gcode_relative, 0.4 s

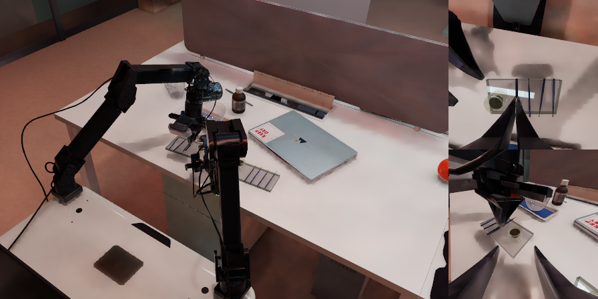R 358 29 48, 63 72 -28, 75 -66 0, 58. L 376 110 48, -25 -3 -97, -13 99 0, 3. Camera -508 -617 940, 65 43 -63, 56 -83 0

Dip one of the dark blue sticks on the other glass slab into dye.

T1 G91 G1 X0.0 Y0.0 Z0.0 A0.0 B0.0 C0.0 S58.2
T2 G91 G1 X1.8 Y-1.0 Z-20.7 A-0.1 B0.0 C0.0 S0.0
